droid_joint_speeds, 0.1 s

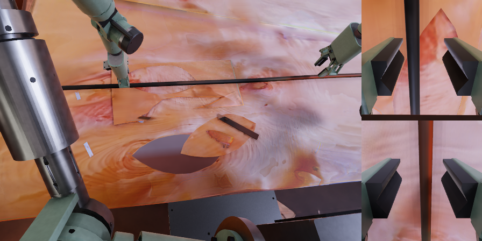R joints 146 -87 -64 -81 -10 129 81, 555 -367 66, 10 0 -100, -100 3 -10, 37. L joints -45 63 86 -111 -130 12 -134, 560 392 69, 25 -1 -97, 97 -2 25, 37. Camera 38 296 755, 43 -11 -89, -11 -99 6

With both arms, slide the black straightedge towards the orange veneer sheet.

done
